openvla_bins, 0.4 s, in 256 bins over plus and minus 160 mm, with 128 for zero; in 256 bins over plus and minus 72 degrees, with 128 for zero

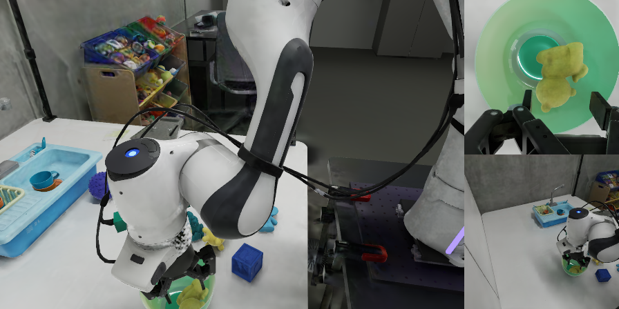R -90 262 610, 9 76 65, 93 -30 22, 64. Camera 646, 0 -84 -54

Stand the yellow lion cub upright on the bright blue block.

130 146 144 128 127 127 187
